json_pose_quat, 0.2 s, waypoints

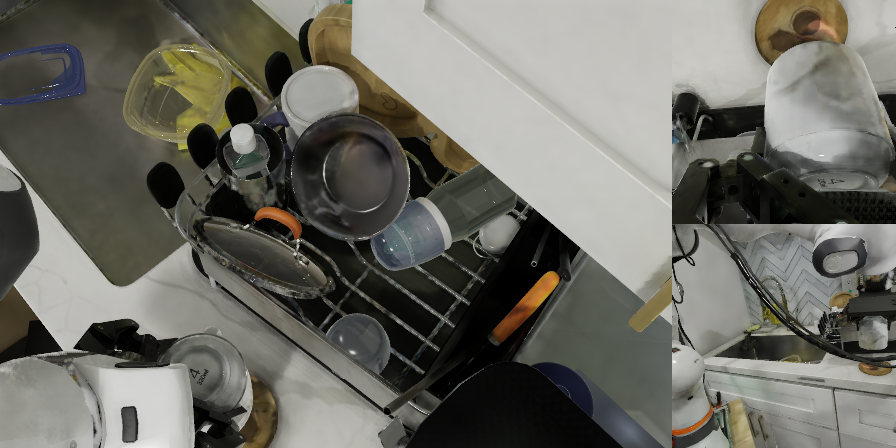R 591 -133 146, 35 34 -87, -66 75 3, 81. Camera 692 -313 780, 3 46 -89, 100 -7 0
{"arm": {"position": [0.591, -0.133, 0.146], "rotation": [0.231, -0.338, 0.907, 0.100], "gripper": 0.081}}

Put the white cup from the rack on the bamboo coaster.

{"arm": {"position": [0.591, -0.136, 0.103], "rotation": [0.244, -0.347, 0.900, 0.098], "gripper": 0.041}}
